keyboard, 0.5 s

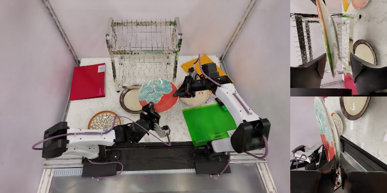R 151 718 449, -82 53 21, 54 84 -3, 7. L 26 744 380, 60 23 77, -1 96 -29, 55. Camera 970, -1 85 52, 100 1 0

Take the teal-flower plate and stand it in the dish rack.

R> x7 L> a2 f3 w1 q1 x17
